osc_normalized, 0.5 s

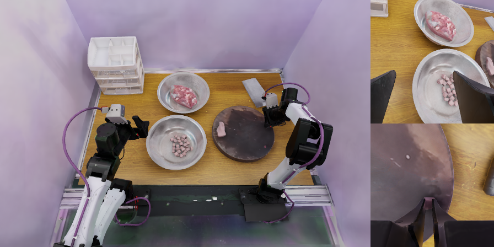R 343 -381 55, 39 15 -91, 33 -94 -1, 9. L 251 236 247, 94 -25 -25, -17 -94 30, 86. Camera -169 45 965, 50 -1 -87, -1 -100 0

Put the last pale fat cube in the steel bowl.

[-0.044, 0.241, 0.286, 0.003, 0.007, 0.016, 1.00, 0.000, 0.000, 0.000, 0.000, 0.000, 0.000, -1.00]
